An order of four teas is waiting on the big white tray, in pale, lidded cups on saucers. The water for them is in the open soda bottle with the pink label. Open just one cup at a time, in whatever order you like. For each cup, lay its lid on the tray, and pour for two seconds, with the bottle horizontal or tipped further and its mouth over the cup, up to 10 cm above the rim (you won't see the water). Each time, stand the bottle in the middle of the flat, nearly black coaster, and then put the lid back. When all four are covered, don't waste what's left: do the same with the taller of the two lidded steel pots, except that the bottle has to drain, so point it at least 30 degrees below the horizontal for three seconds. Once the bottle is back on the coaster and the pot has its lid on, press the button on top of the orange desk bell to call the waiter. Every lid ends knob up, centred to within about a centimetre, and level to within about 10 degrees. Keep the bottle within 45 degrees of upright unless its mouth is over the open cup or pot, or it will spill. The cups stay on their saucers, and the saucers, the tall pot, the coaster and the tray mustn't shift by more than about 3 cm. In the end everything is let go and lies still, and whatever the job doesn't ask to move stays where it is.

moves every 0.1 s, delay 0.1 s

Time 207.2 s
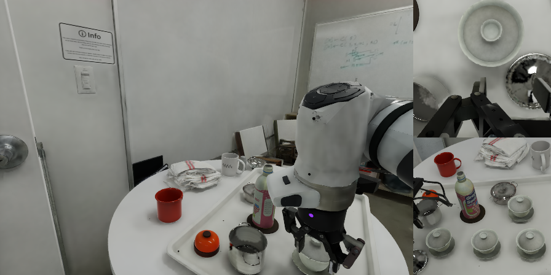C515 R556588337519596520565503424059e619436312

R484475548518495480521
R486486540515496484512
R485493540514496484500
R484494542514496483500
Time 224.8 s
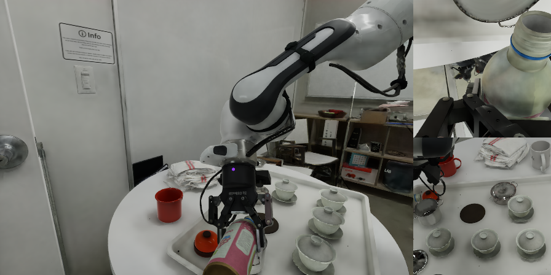C515 R517582331498576436589473465066e615465347

R502511508530500488490
R502509509530500488490
R503503510529500489490
R503499511529500489490
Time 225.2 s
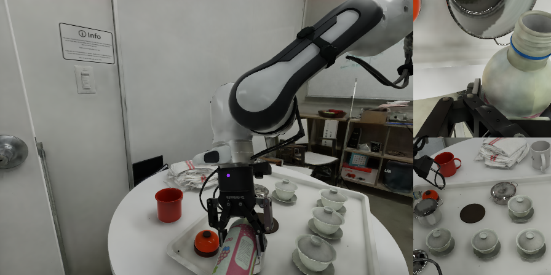C515 R519584333509591459586472457066e611460336

R504492513529500489490
R505487514529499488490
R508480516529499488490
R507476517529499488490
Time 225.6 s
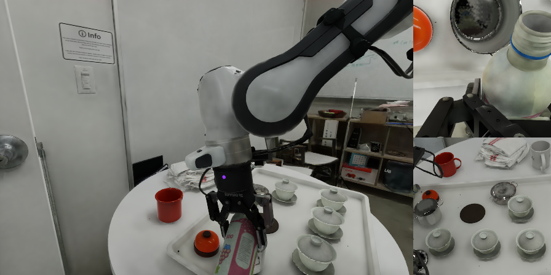C515 R521581337520597485583475450066e608456326

R506472520528499488490
R506470522528499488490
R508466529526499489490
R510463535525499490490
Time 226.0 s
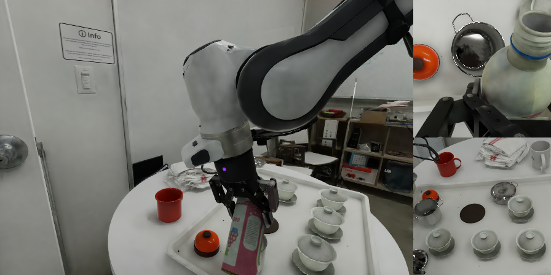C515 R525572343532594510580479444066e608452317

R512467538522499492490
R514471539519499493490
R515476539518499493490
R509487526513498495490
